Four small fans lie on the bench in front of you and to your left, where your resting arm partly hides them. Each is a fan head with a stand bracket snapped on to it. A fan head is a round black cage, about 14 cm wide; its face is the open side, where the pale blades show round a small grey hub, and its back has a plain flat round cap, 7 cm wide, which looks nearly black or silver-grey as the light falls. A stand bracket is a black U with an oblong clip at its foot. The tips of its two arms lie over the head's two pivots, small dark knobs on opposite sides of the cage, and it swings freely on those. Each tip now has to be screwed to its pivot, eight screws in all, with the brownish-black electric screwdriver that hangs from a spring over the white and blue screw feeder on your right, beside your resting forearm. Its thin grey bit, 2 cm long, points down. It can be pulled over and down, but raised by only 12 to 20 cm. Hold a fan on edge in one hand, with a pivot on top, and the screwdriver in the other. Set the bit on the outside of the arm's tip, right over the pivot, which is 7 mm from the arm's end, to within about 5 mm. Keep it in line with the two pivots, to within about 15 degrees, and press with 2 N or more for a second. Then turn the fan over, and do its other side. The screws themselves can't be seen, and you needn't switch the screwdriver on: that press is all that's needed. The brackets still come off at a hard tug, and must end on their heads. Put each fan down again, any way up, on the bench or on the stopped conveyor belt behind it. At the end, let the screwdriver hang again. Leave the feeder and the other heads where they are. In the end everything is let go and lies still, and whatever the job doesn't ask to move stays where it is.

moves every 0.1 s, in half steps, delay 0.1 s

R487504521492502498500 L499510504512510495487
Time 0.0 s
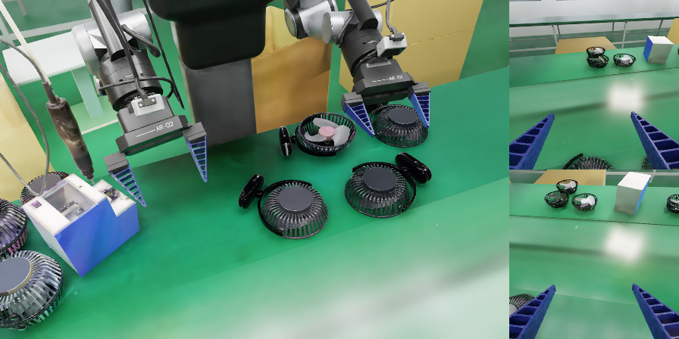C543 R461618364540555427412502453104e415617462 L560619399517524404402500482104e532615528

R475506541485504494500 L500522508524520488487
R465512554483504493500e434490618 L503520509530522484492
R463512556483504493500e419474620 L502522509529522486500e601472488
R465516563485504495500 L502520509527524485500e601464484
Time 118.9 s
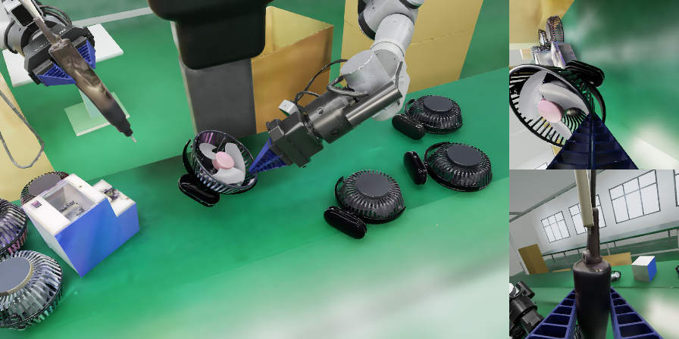C543 R428576391563486424428524435037e359551500 L489644404419558494558581505004e567590471

R464520510502516515490 L522504490493520469498
R466524509502516515490 L519502491493522469497
R467526507501516517490 L517502491493522469498
R469530507501518517490 L515502490493520469498
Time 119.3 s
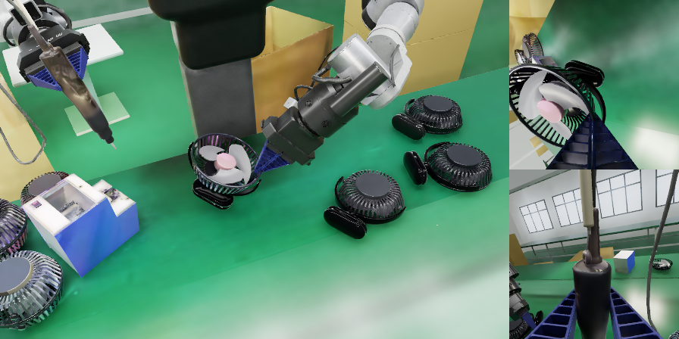C543 R421581393555494417418516445037e363549508 L491643402433574502574567490004e566582462

R469534507502518515490 L515504490493520469497
R471540506502516513490 L512502487493520469498
R469546505502516515490 L512500487493520469497
R472552504502516513490 L512500489494518471497
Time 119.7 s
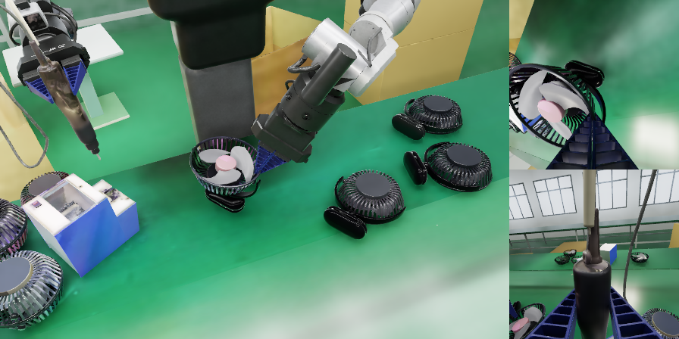C543 R414589394545501411411507455037e369552515 L492642400451587507583550474004e561575454

R476552503503514511490 L510502488495516475497
R481546501502510509490 L509504490496512480498
R487526500501506504490 L512504493498506487497
R494522500501504502490 L514510496498500491498
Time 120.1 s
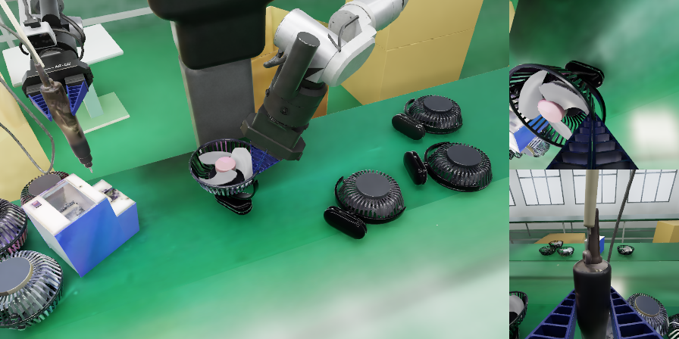C543 R410598395537506407407500463037e373559519 L492641399464593509585537463004e555571449

R496524499 L512516495
R496526499499504502490 L509516497499500496497
R496520499 L510514495
R498514499 L514512496
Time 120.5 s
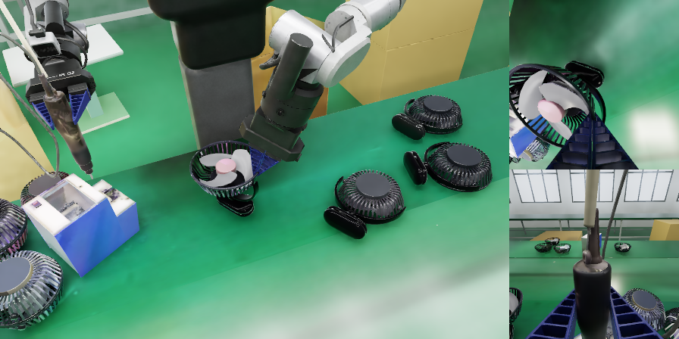C543 R409603395535507406406499465037e374562520 L492642399466594509586534462004e554570448

R496512499501502502490 L512510495499500496498
R496512501 L512510495
R498508499 L511510497
L513514498
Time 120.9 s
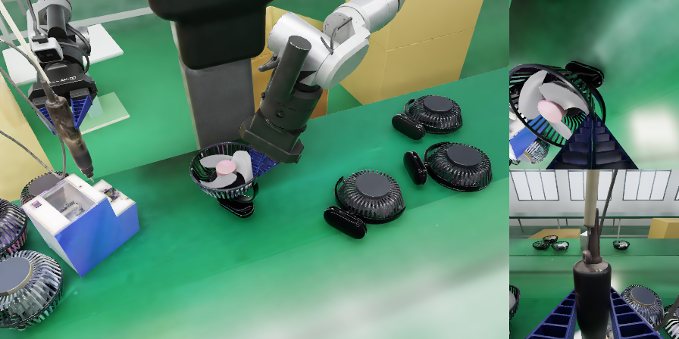C543 R409606395534508406406498466037e375564520 L492643399467594509586534461004e553570448

L513518498
L511516497
L511512497
L511510497
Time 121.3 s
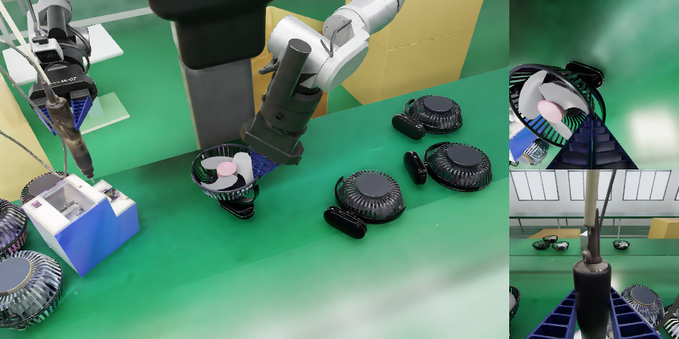C543 R409606395534508406406498466037e375564520 L492644399467594509586534461004e553571448

L511510497
L511510497
L511508497
L511508499
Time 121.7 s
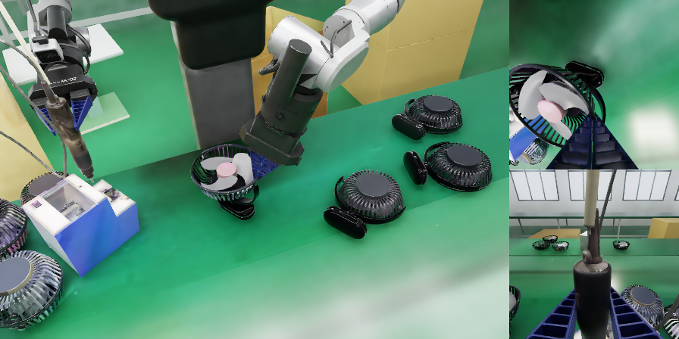C543 R409606395534507406406498466037e375564520 L492644398467594509586534461004e554571448

L511508499
L511508499
R500500500500500500536 L527506521
R500500500500500500537 L544506540
R500500500500500500532 L554508551
R500500500500500500512 L552508551
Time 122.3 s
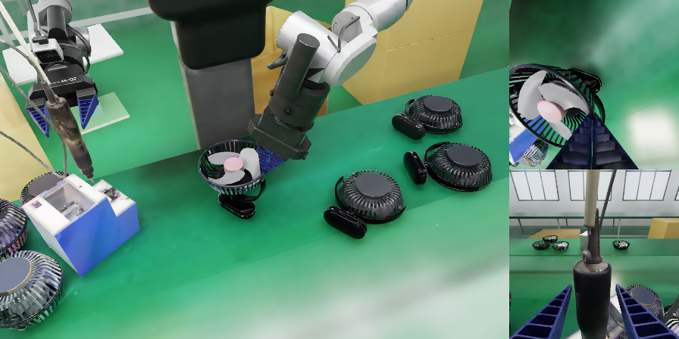C543 R409606395534507406406498466066e375564520 L496644404467594509586534461004e560571452

L552510551
L550508548
L548512548
L540514547
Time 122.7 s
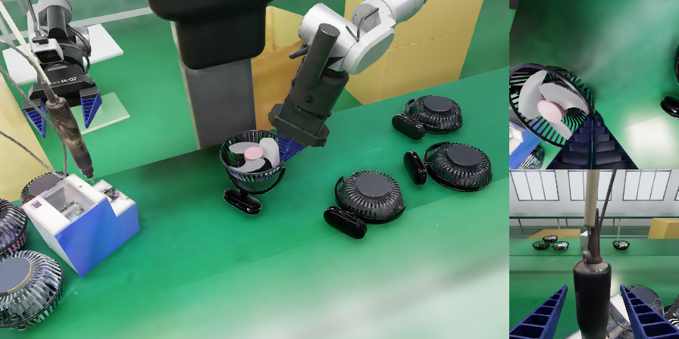C543 R409606395534507406406498466072e375564520 L507646414469595509586532462004e571572461

L538520549
L536524546
L535532544
L534538541e520520546
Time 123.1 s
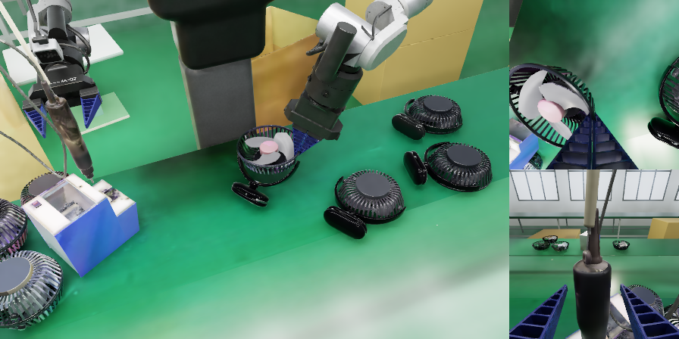C543 R409606395534507406406498466072e375564520 L515651423468594509586532462004e578573470

L520524525e510518528
L513524519
L514528515
L517532520
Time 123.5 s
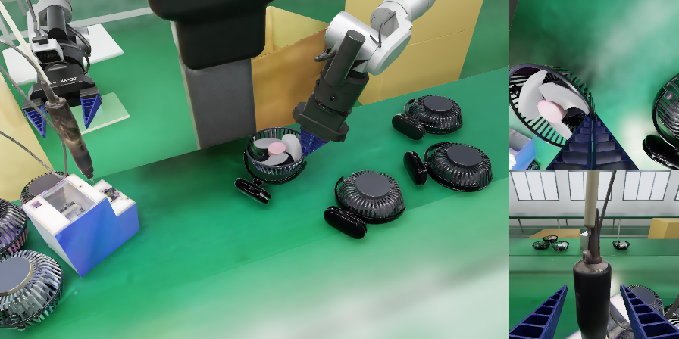C543 R409606395534507406406498466072e375564520 L519657429468594509586533461004e581576476

L511518512
L508516509
L507518506
L508520507
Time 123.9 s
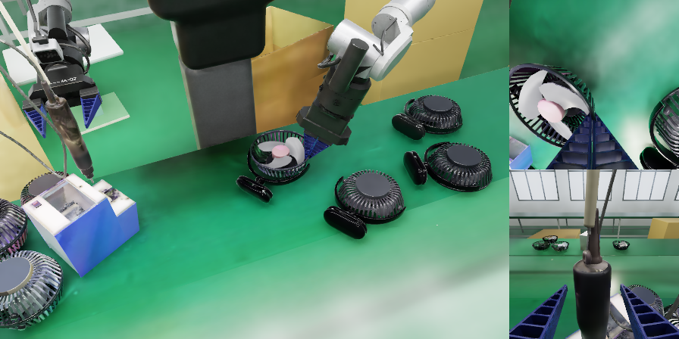C543 R409606395534507406406498466072e375564520 L521661431468594509586533461004e581577478

L507516504
L505512504
L503510503
L503512503
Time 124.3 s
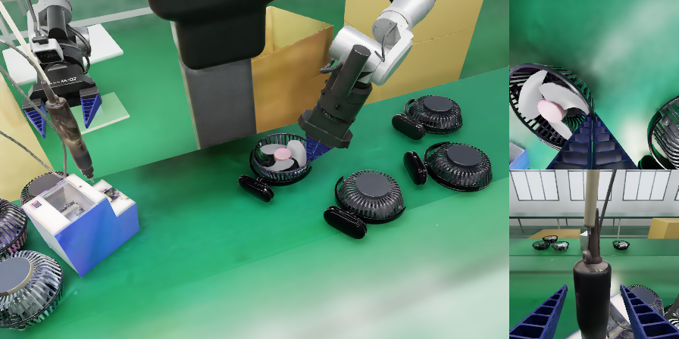C543 R409606395534507406406498466072e375564520 L522664432468594509586533462004e581578480

L503512503
L503510503
L501504502500500500519
L500502500500500500519
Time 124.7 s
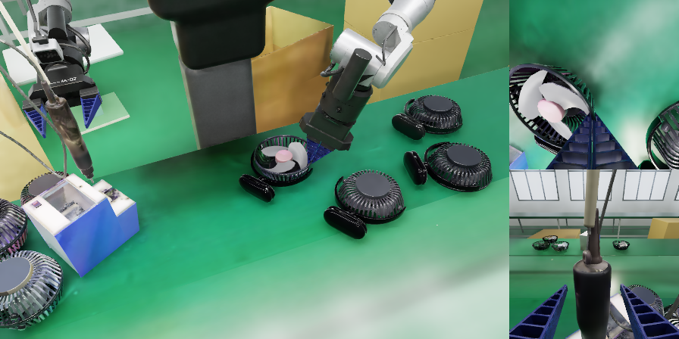C543 R409606395534507406406498466072e375564520 L522666433468594509586533462006e581579480

L500500500500500500514
hold
hold
hold
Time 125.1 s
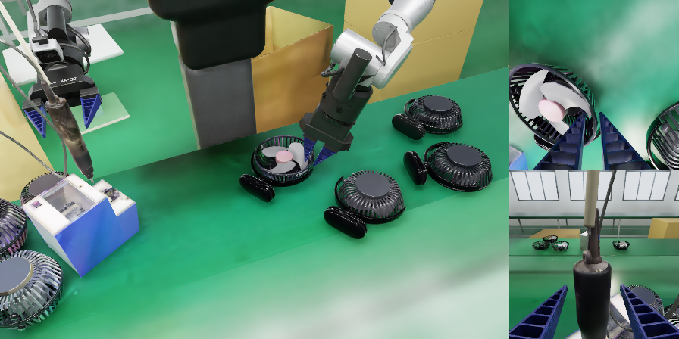C543 R409606395534507406406498466072e375563520 L522666433468594509586533462021e582579480

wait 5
R491498524 L507480498
R483496549 L512460495
R480502554 L515446490
R484502545 L512448493
R487502536 L510456495
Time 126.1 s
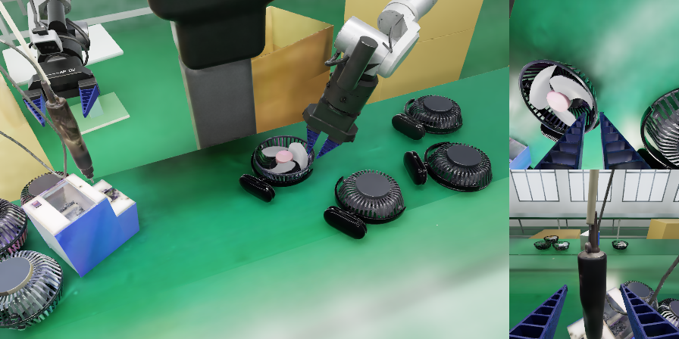C543 R405605403534507406406498466072e377556523 L525659432468594509586533462021e583575481

R493502525 L506470495
R494502521 L504476495500500500540
R494500521 L503478497500500500540
R494500521 L503480497498500499538
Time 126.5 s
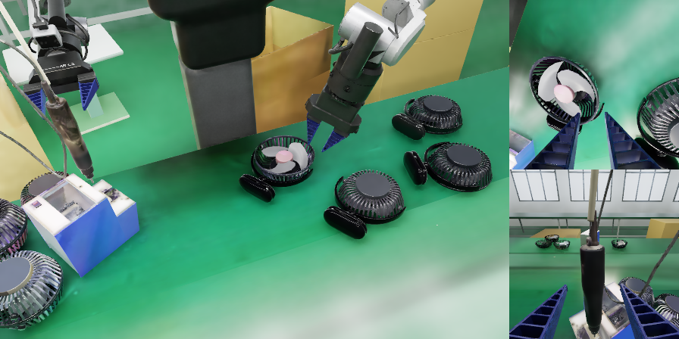C543 R404604408533507406406498466072e378551525 L526653432468594509586533461044e585572481

R495500517 L501484498498500499519
R496502513 L501484498500498500508
R499502512 L501486498
R499500512 L503486497
